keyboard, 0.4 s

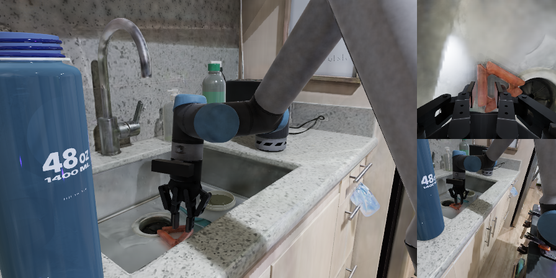R -62 370 617, -7 98 -17, -92 0 40, 28. Camera 410, 0 26 97, 100 0 0

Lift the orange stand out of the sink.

> d3 f4 s2 q2
